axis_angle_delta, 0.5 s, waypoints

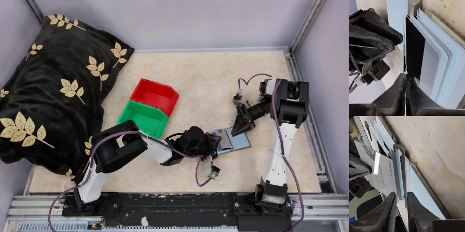R 289 -239 20, -28 87 -41, 8 -41 -91, 12. L 246 -172 39, 21 -85 -48, -13 46 -88, 1. Camera -161 -34 953, 49 4 -87, 0 -100 -4

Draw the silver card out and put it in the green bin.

right position: 0.0 0.0 0.0; rotation: 0.51 0.79 -0.34 0.2; gripper: 1.2
left position: 0.3 0.4 2.2; rotation: -0.86 -0.47 0.20 2.3; gripper: 0.0
